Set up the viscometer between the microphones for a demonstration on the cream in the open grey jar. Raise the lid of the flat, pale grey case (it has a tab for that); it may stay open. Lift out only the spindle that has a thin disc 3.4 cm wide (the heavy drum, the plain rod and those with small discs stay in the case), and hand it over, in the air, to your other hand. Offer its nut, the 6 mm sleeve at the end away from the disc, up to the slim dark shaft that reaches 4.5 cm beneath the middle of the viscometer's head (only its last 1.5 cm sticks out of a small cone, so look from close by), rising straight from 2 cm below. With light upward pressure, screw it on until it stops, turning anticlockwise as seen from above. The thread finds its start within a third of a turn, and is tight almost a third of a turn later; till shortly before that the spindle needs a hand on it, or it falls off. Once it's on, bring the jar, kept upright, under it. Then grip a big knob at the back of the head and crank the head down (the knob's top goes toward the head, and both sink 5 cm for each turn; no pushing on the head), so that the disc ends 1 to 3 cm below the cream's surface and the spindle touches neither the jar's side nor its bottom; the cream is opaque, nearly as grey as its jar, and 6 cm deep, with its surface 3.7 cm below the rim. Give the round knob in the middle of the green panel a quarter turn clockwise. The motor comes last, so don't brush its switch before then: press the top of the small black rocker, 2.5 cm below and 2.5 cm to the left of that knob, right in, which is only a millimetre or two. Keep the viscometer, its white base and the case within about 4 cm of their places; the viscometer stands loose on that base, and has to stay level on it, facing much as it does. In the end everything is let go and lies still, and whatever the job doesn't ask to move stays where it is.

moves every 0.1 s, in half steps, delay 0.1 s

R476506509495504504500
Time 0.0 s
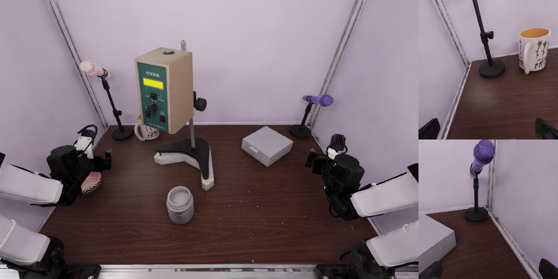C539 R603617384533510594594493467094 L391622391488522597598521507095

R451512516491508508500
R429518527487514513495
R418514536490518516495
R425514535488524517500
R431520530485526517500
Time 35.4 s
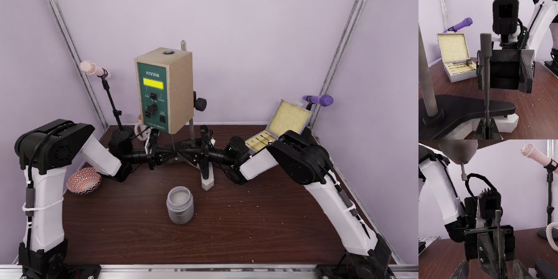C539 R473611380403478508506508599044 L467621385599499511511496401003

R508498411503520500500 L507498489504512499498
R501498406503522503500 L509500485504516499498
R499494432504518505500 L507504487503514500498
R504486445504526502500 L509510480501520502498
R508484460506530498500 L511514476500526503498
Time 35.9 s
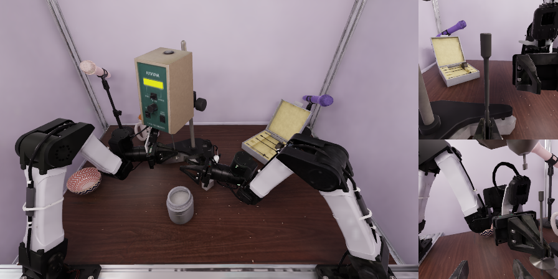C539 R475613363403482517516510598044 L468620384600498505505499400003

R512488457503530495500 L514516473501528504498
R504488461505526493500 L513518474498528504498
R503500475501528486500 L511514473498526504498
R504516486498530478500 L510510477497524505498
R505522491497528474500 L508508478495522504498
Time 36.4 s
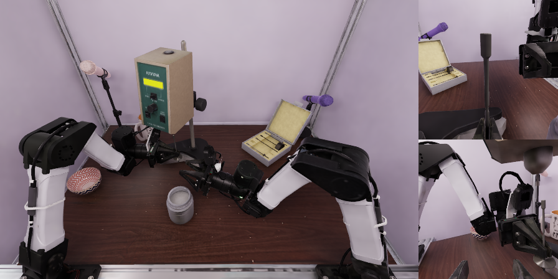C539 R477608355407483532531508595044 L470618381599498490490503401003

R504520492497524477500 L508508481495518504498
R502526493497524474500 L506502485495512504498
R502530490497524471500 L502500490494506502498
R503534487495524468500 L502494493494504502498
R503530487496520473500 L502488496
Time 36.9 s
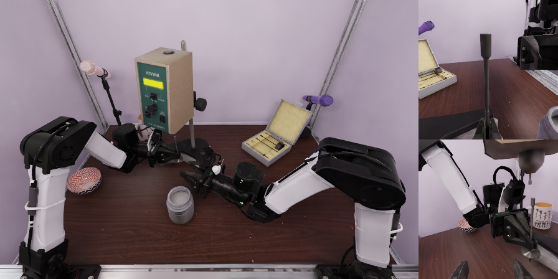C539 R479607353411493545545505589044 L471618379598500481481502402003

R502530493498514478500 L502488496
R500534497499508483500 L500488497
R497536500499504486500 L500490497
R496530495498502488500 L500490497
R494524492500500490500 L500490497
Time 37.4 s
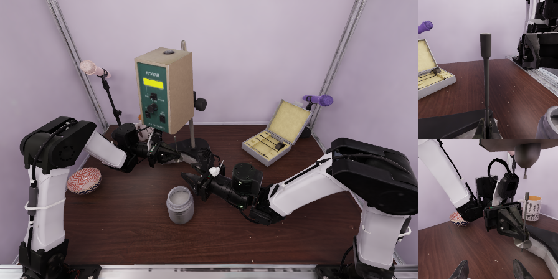C539 R480608353415500552552503585044 L471618379598500481481501402003

R494520492501498492500 L500490497
R492518491501498494500 L500490497
R495514494 L502490499
R495512497 L502494499
R497512500
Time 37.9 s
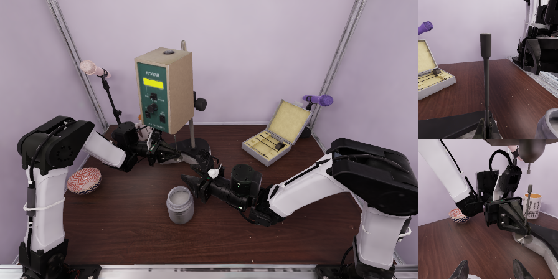C539 R480609352415502552552501585044 L471616378598500481481501402003

R498512501
R498510501
R498508501
R498504501
hold
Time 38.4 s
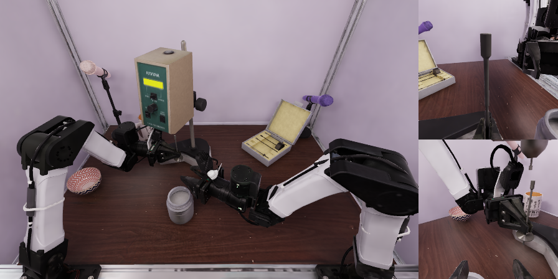C539 R479611352415503552552501585044 L471616378598500480480500402003

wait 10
L498500501
L497500500
L494500499
L492498499500498500498
L490498498
L492496496
L492494496
L491490495
L492490496
L492490496
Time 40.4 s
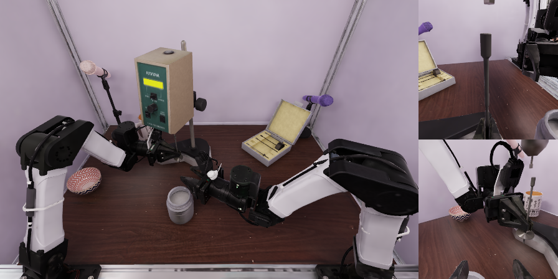C539 R479611352415504552552500585044 L471616378598500480480501402003

L492492496
L492488496
L492486496
L492484496
L492480496
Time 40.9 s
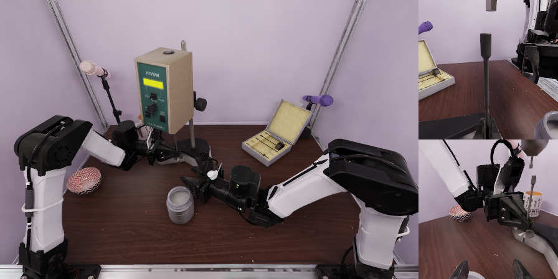C539 R479611352415503552552500585044 L471615378598500480480499402003

L492478496
L492476496
L492472496506498498498
L492472496507498499498
L492472496509498498498
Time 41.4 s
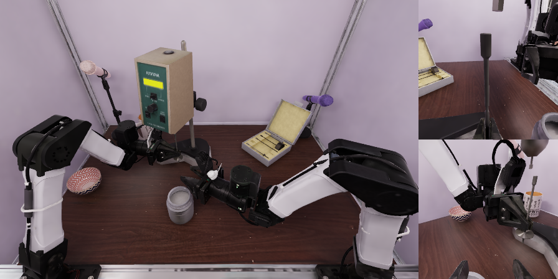C539 R479611352415503552552501585044 L471615378598500480480496402003

L492472496510498497498
L492474496515498496498
L492474496516500495498
L492476493516500495499
L491480492516502495499
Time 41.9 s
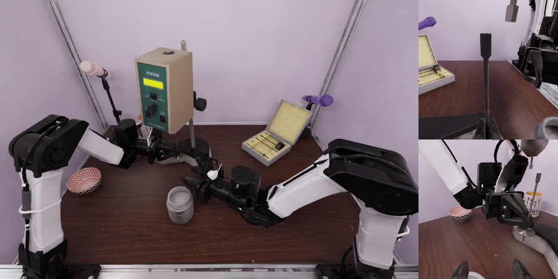C539 R479611352415503552552501585044 L471614379599501483483493402002

L491486489515504496499
L490498485512508498499
L490504485509508498499
L491506482509510498499
L491506482507510499499
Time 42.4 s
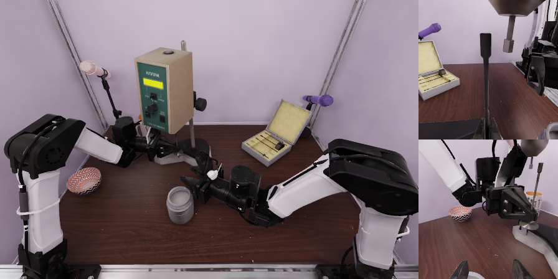C539 R479611352415503552552501585044 L471611380599500486486497401002

L491508482507510499499
L491510482507510499499
L491512482506510501499
L492518483503510500499
L492518483503510500499
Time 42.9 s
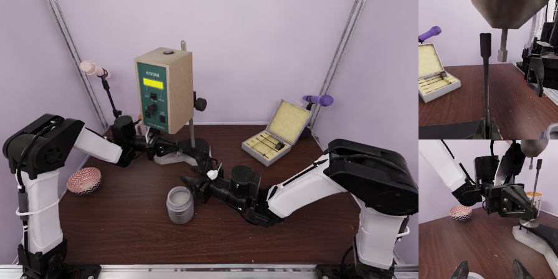C539 R479611352415503552552501585044 L471609380599499486486499401002

L493520485503510500499
L493524488503510500499
L495528491503510500499
L497534493503510500499
L497540493503510500499
L497546493501510502499
L495546491500510503499
L496552488497510503499
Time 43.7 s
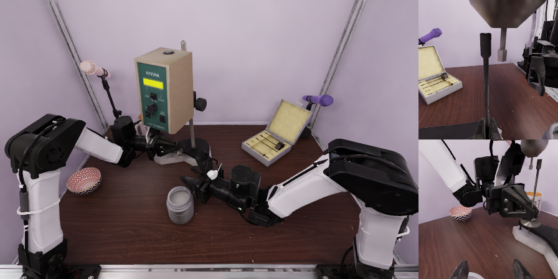C539 R479611352415503552552501585044 L471609380599499486486502401002

L494558487497510503499
L492556483495510504499
L491556479493510503499
L491558479491512505499
L491558479491512505499
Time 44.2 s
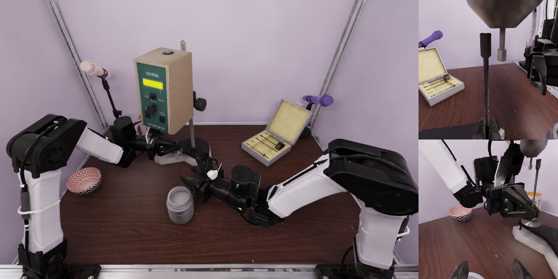C539 R479611352415503552552501585044 L471609380599498486486505401002

L491558479489512506499
L491556479489512506499
L491558479489512506499
L491558479489512506499
L491558479489512506499
L491558479489512506499
L493550482489512506499
L495540484488512507499
L494534487488512507499
L497526490487512506499
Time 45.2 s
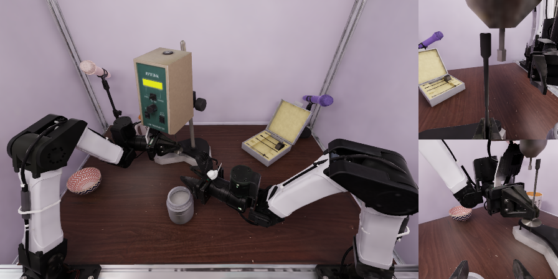C539 R479611352415503552552501585044 L471609381599498486487506401002

L497520490487512506499
L498512491488512504499
L502512496488510504499
L506512501491510505499
L504514502491508505499
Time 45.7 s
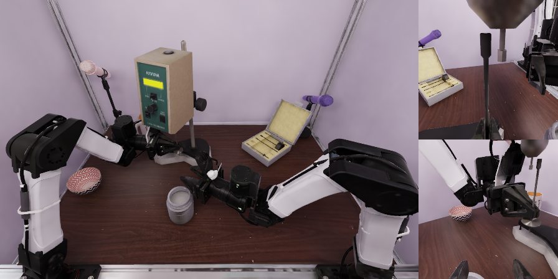C539 R479611352415503552552501585044 L471609381599499484485504401003

L504514502491506505499
L503522500490504503499
L503524500490502503499
L503530500491502502499
L503536500491502502499
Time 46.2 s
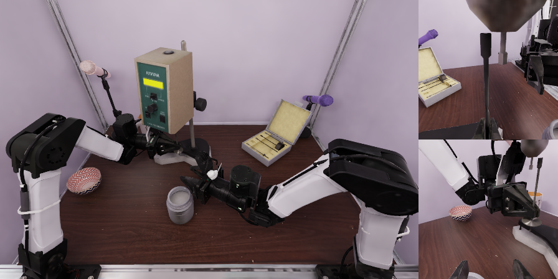C539 R479611352415503552552501585044 L472609380598499482482504402003

L503536500491502502499
L503544500490502503499
L501552502488502504499
L501552502488502504499
L501558502488502504499
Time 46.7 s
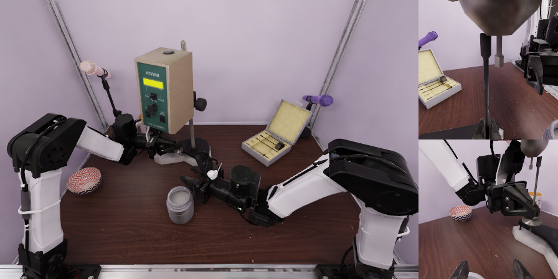C539 R479611352415503552552501585044 L472609380598499482482506402003

L501564502488502504499
L501566502487502506499
L500566500484502505499
L502566499482502507499
L500566497482502507499
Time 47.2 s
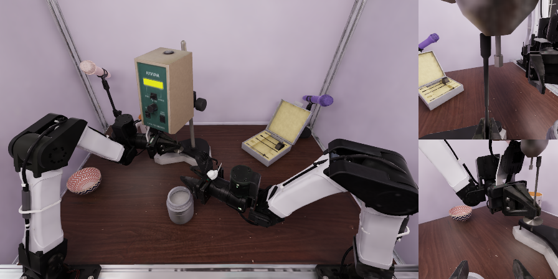C539 R479611352415503552552501585044 L472609381598499483483509402002

L500566497479504506499
L500566497479504506499
L500566497479504506499
L500566497478504508499
L499566496478504508499
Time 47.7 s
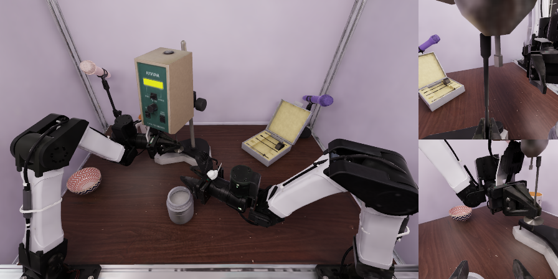C539 R479611352415503552552501585044 L472608381599498483483510402002

L499566496478504508499
L500556497478504508499
L502546499478504508499
L503538503478504508499
L504528505478504508499
L505524509478504508499
L506520513479502506499
L507520515481500508499
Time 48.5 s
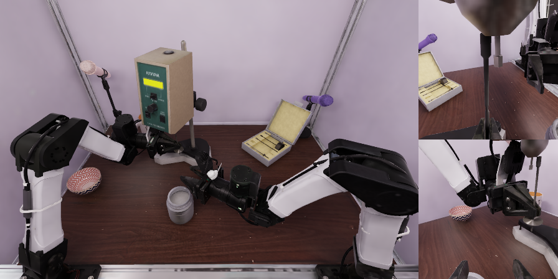C539 R479611352415503552552501585044 L472609380598499480481509402003

L507518518482496507499
L507518518484496505499
L507518515484494505499
L507516515485494504499
L505514516487494503499
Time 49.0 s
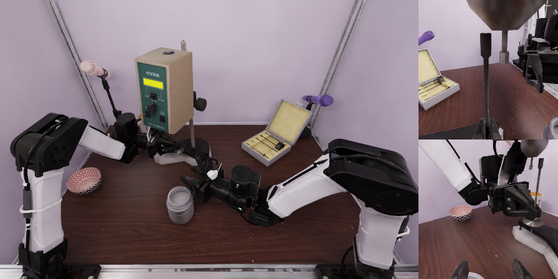C539 R479611352415503552552501585044 L472609381598500479479506402003

L506512513488496502499
L504512512490496503499
L503514510491496502499
L503518507493496501499
L502516506
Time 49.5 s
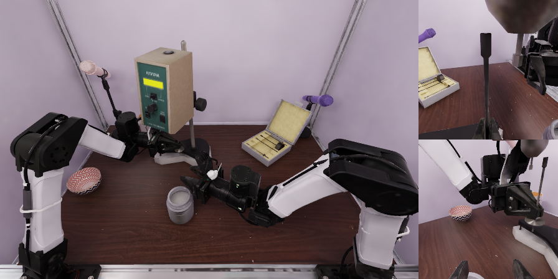C539 R479611352415503552552501585044 L472609382598500480480502402003

L503512503
hold
L500494497
L499496496
L499498496
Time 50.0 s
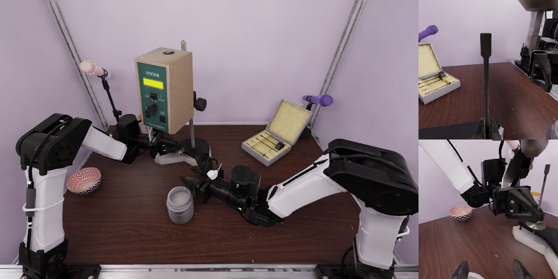C539 R479611352415503552552501585044 L473611383598499481481500402003

hold
hold
hold
hold
hold
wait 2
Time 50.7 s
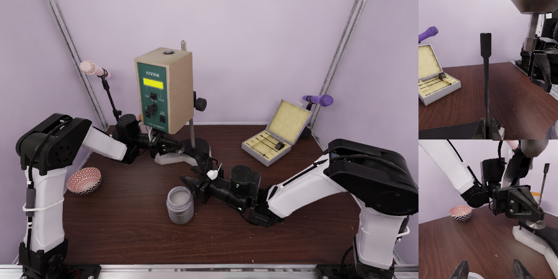C539 R479611352415503552552501585044 L473611383598499481481501402003

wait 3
L500504500
L500510500
L500522500
L500532500
L498542501
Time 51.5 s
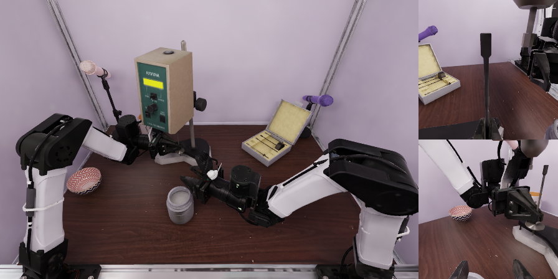C539 R479611352415503552552501585044 L472612382598499481481501402003

L501550502
L501552502
L500550500
L496538495
L493530488
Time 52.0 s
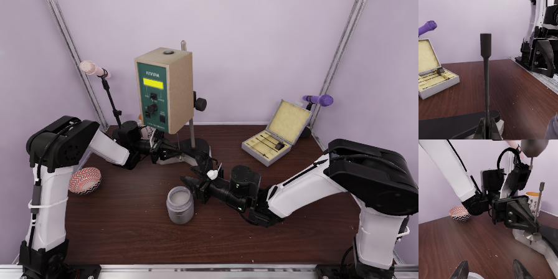C539 R479611352415503552552501585044 L472618382598499481481500402003

L489518483
L488512482
L488504482
L486496483
L488484489
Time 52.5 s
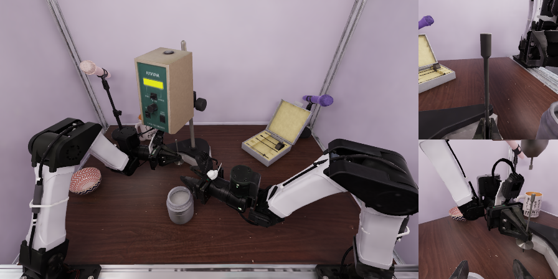C539 R479611352415503552552501585044 L471622379598500481481498402003

L489472493506500501498
L492462499507500499498
L490462500507500499498
L491470502
L493480503
